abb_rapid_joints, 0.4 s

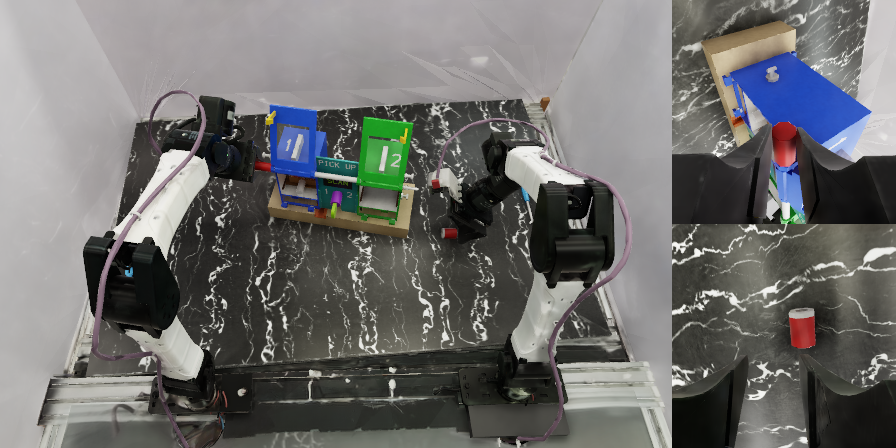R joints -1 110 78 -61 -32 -79, 331 -247 62, -5 53 -85, 97 -17 -16, 43. L joints -11 97 86 -46 -4 -89, 424 197 200, 55 -4 -83, 81 -19 55, 18. Camera -184 18 967, 51 1 -86, -2 -100 -3
T_ROB_R: MoveAbsJ [-0.5,110.3,77.9,-60.7,-31.9,-78.5], vmax, fine, tool0;
T_ROB_R: g_MoveTo 42.9;
T_ROB_L: MoveAbsJ [-11.3,96.7,85.8,-46.0,-3.8,-88.7], vmax, fine, tool0;
T_ROB_L: g_MoveTo 17.5;

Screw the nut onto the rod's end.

T_ROB_R: MoveAbsJ [-0.5,108.9,76.1,-55.6,-29.8,-86.1], vmax, fine, tool0;
T_ROB_R: g_MoveTo 43.3;
T_ROB_L: g_MoveTo 5.2;
